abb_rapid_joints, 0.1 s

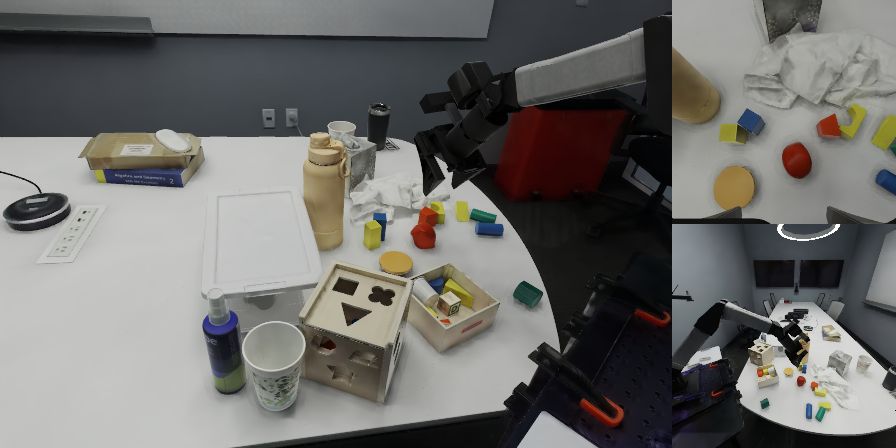R joints -19 136 109 -27 -3 -1, 534 -174 179, 56 -14 -81, -28 -96 -2, 73. Camera 170 517 588, 57 -60 -56, -71 -71 4
MoveAbsJ [-18.8,136.5,108.9,-27.1,-2.7,-1.5], vmax, fine, tool0;
g_MoveTo 72.8;

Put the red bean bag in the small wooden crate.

MoveAbsJ [-19.5,150.2,120.1,-28.4,0.0,0.7], vmax, fine, tool0;
